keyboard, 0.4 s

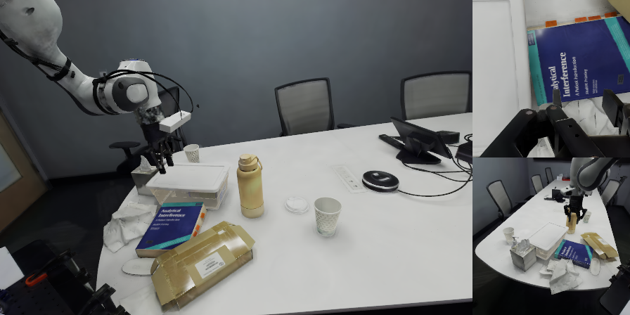R -284 368 691, 4 100 -3, -27 -1 -96, 48. Camera 628, -5 46 89, 99 11 0

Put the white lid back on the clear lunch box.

> f1 w1
